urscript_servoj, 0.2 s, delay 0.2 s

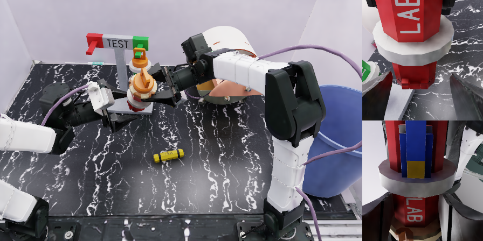R joints 29 108 87 -32 -66 101, 294 51 247, -22 91 -34, -81 -37 -46, 47. L joints -16 78 24 55 51 25, 300 93 184, 38 -92 3, -83 -35 -44, 68. Camera -254 -10 708, 69 -6 -72, -2 -100 6
servoj([0.5126, 1.8832, 1.5112, -0.5560, -1.1489, 1.7636]) # right
rq_move(119) # right
servoj([-0.2829, 1.3601, 0.4133, 0.9576, 0.8964, 0.4363]) # left
rq_move(59) # left

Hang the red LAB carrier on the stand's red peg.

rq_move(251) # right
servoj([-0.3316, 1.4074, 0.4661, 0.9720, 0.8337, 0.4392]) # left
rq_move(57) # left
